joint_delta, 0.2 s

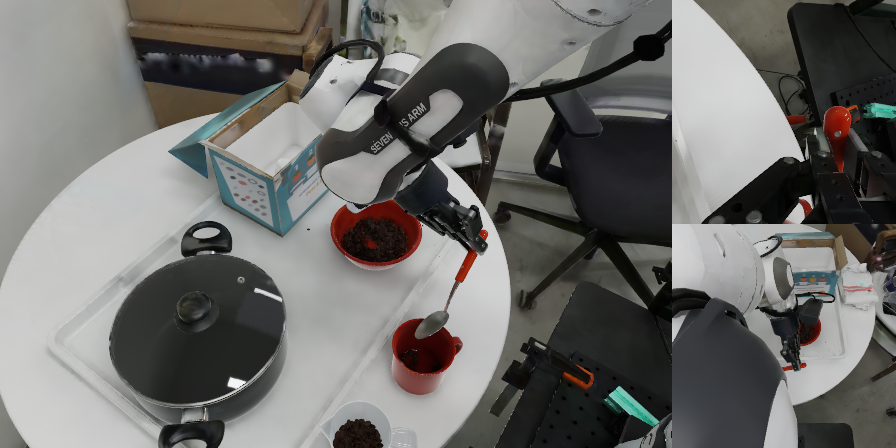R joints 16 16 -25 -129 -15 104 -80, 341 -138 156, -66 -25 -71, -75 27 61, 17. Camera 221 381 749, 39 -54 -74, -81 -58 0

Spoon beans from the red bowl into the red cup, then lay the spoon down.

R429358436347473716448484
